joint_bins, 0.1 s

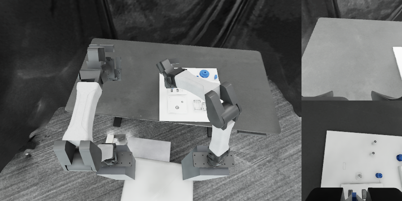R joints 34 111 81 -32 28 24, 393 -63 66, 61 -15 -78, -2 -98 17, 6. L joints 0 73 72 -41 0 1, 342 248 229, 75 -1 -66, -2 -100 -1, 74. Camera -131 50 871, 47 1 -88, 1 -100 -1

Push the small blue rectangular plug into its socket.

128 128 127 129 128 128 0 128 128 128 128 128 128 255
